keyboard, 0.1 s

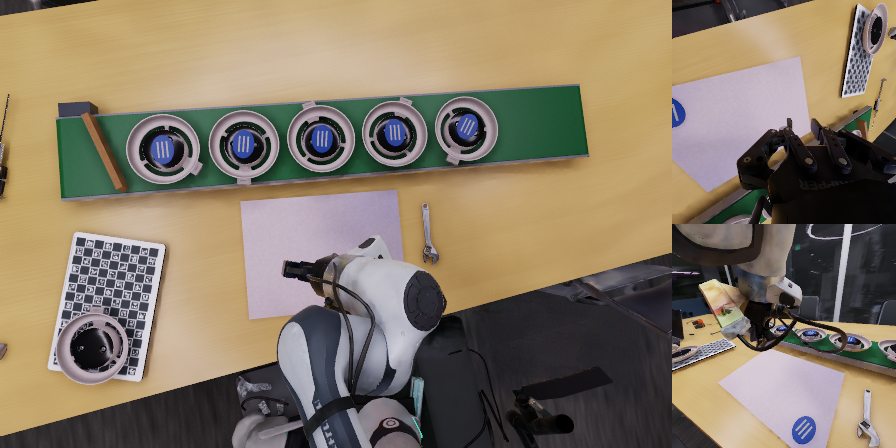R -3 751 -44, -44 89 6, -88 -45 17, 39. Camera 893, 9 99 6, 100 -9 0

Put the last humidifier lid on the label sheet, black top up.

> a24 s13 q1
